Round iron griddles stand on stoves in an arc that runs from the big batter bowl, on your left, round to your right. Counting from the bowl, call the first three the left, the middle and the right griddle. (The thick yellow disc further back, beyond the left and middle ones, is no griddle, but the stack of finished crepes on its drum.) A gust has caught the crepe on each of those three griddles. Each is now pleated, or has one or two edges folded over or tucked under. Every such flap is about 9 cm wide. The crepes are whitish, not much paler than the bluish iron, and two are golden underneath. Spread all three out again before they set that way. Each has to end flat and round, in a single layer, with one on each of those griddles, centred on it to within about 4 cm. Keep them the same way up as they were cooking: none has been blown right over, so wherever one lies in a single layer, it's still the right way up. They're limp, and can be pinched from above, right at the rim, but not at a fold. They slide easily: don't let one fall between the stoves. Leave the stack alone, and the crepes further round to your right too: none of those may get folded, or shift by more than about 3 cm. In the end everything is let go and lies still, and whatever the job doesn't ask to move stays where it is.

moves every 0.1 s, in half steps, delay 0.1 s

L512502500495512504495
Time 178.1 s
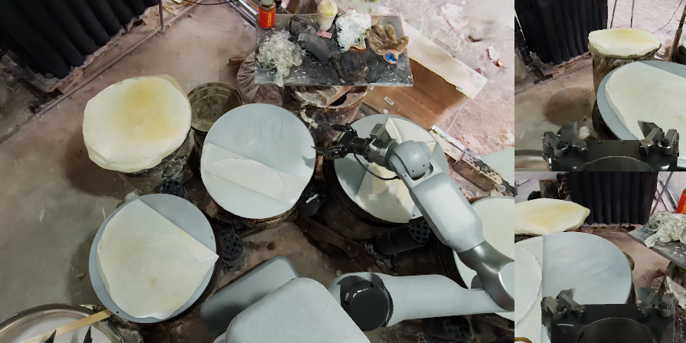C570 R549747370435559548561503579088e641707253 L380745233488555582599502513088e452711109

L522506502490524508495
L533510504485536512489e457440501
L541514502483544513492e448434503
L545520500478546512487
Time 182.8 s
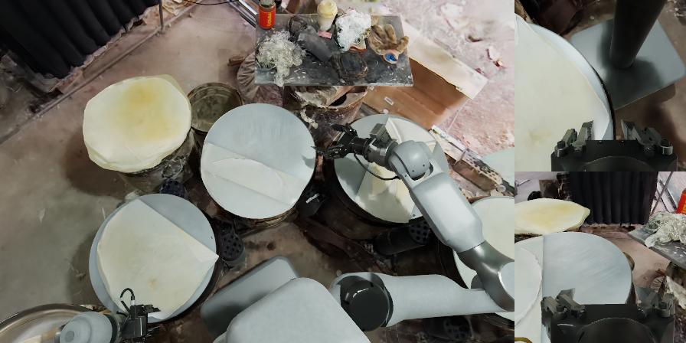C570 R549747370435559548561503579088e641707253 L432774233529596505513502401040e397695142

L500494500
L500496500500500500461
L500498500500500500461
L500498500500500500472
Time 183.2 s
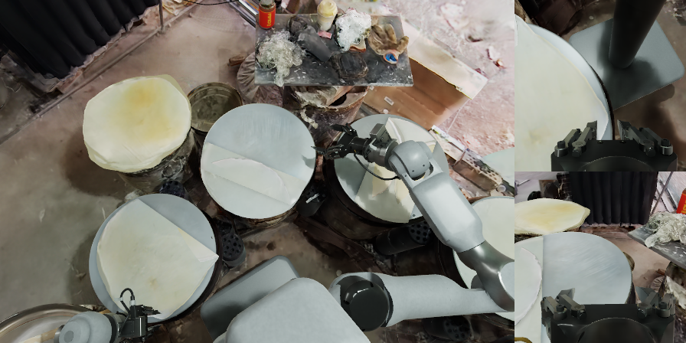C570 R549747370435559548561503579088e641707253 L432774233529596505513501401019e397695142

L499498502500500500492
L499498502500500500492
L500500500500500500492
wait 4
L495472520506500501492
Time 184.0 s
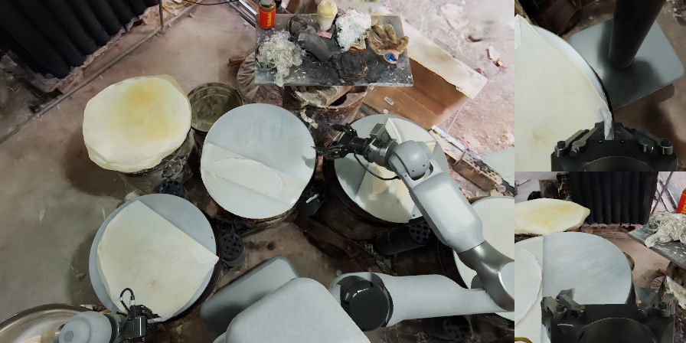C570 R549747370435559548561503579088e641707253 L432774233529596505513501401009e396695142

L491446541511500502492
L483424562515500502492
L479416567517500503492
L476412572518500504492
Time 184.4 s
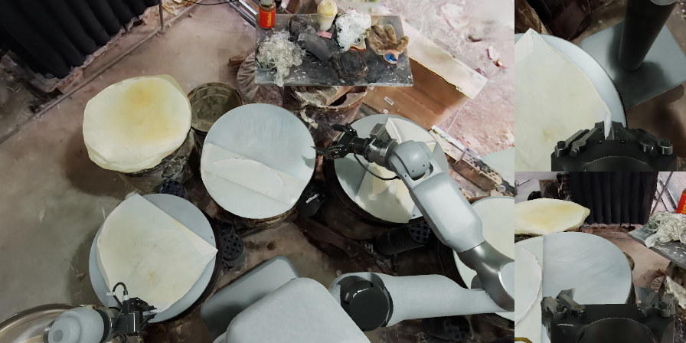C570 R549747370435559548561503579088e641707253 L430763241529595512513508401009e395695145

L478412573517500503492
L480412574520500503492
L480414574521500504492
L478414573523498505492
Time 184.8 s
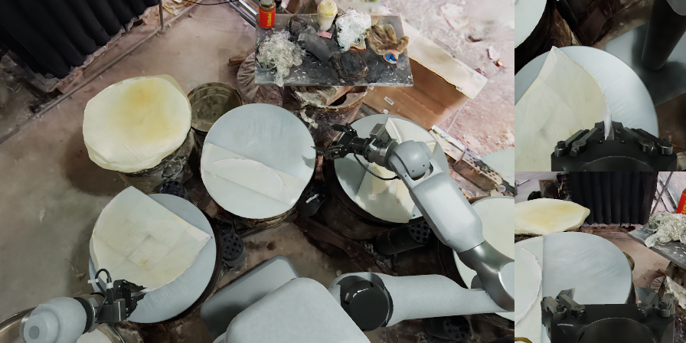C570 R549747370435559548561503579088e641707253 L427746255527593524513521403009e390694153

L478414573523498505492
L479416576524500503492
L480416577524500503492
L479418576523500505492
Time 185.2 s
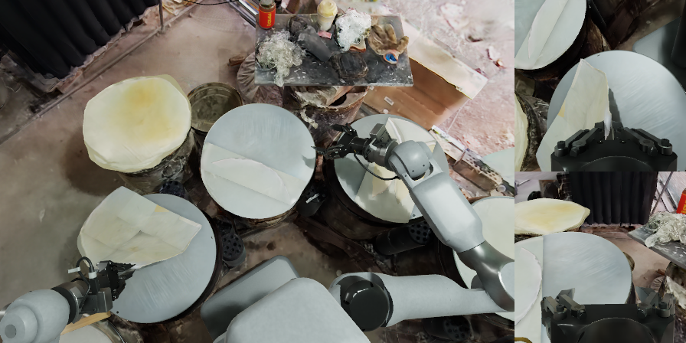C570 R549747370435559548561503579088e641707253 L423730269524589538513536408009e387692160

L479418579523500505492
L478420581521500504492
L478422581521500504492e491464541
L477424582520500503492e494460541
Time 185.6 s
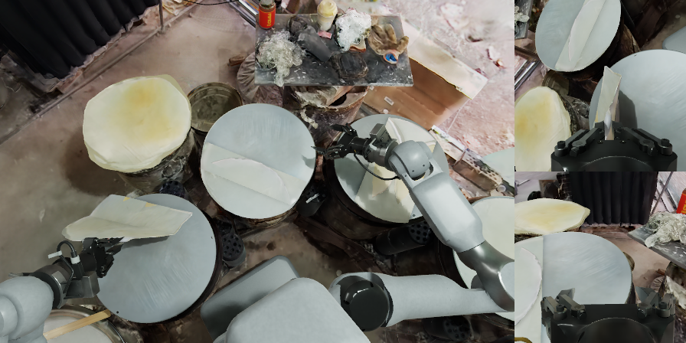C570 R549747370435559548561503579088e641707253 L418712287522582553511552415009e384687169

L477426580520500503492
L477426582520500503492
L478424581520500503492
L480422582517500503492
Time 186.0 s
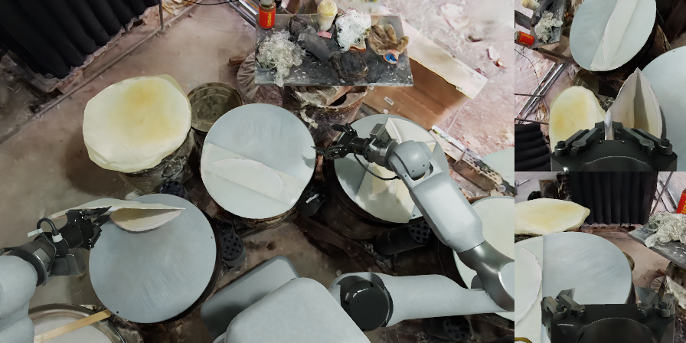C570 R549747370435559548561503579088e641707253 L415700301521575562510561422009e383681177

L479420579515500502492
L480418577511500502492e506446558
L479416576509498501492e513438560
L482426559509498501492
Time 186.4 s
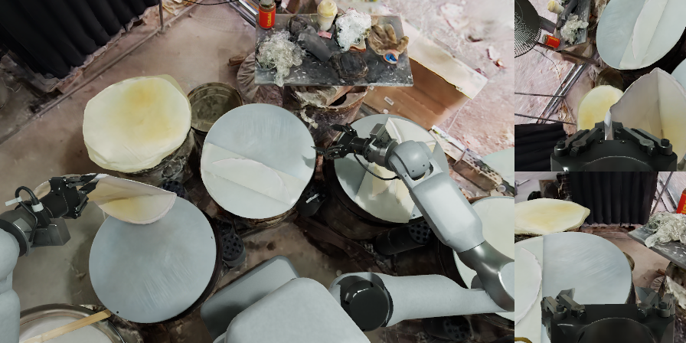C570 R549747370435559548561503579088e641707253 L411684317520570569509568428009e383674188

L485436543511500502492
L501474479506500501492
L516506425
L521530398
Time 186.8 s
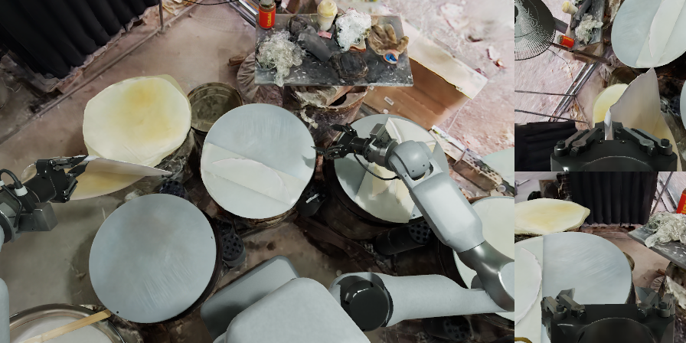C570 R549747370435559548561503579088e641707253 L410676319519567572509572431009e384670189

L525538398e507536398
L526546401e513540400
L524552404
L523564410
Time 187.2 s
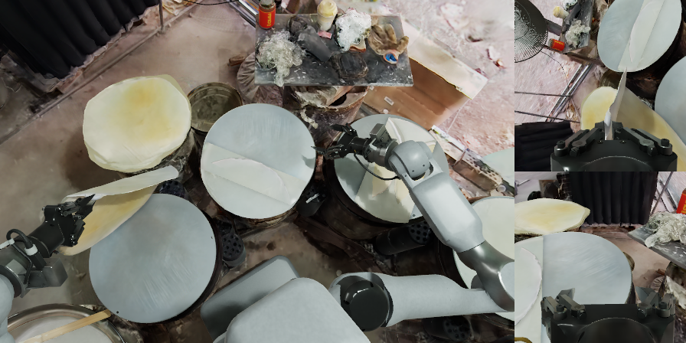C570 R549747370435559548561503579088e641707253 L414683299519566572509572431009e385678171

L522572415496500500492
L521584424485502498492
L519594432479502496492
L517600438476500497492
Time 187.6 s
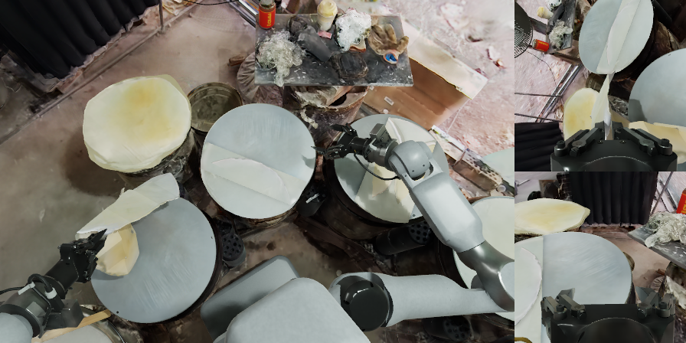C570 R549747370435559548561503579088e641707253 L418697283520570569510568427009e388688157

L516602440474500496492
L517600438474500496492
L514596436474500496492
L515590438476502497492
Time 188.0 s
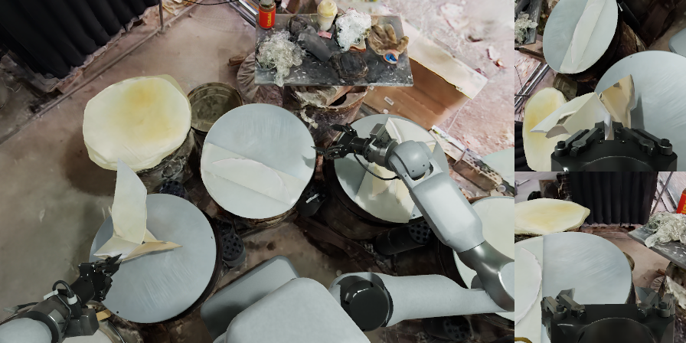C570 R549747370435559548561503579088e641707253 L421716271521580556511555417009e391694151

L514584443479500496492
L513568452482500498492
L511554460485500498492
L506530478491500499492
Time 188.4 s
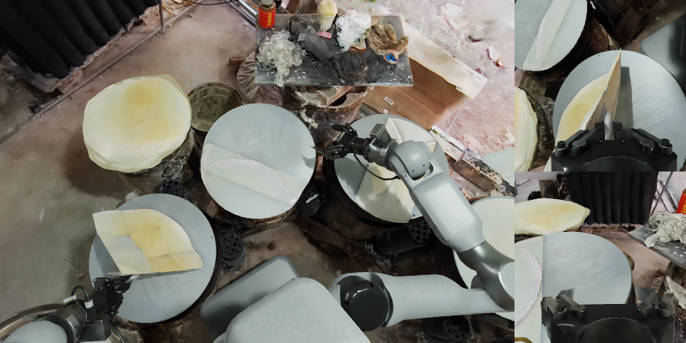C570 R549747370435559548561503579088e641707253 L423732260523587543512542410009e394697146

L501512491
L499504497
hold
hold
